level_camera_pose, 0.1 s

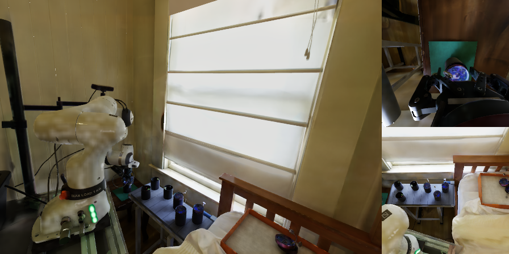R -459 772 1110, -2 100 -2, -77 -1 64, 85. Camera 556, 2 22 97, 100 -7 0
R385693528498600498423499564085

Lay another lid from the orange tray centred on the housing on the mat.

R386693528500600500423500563045
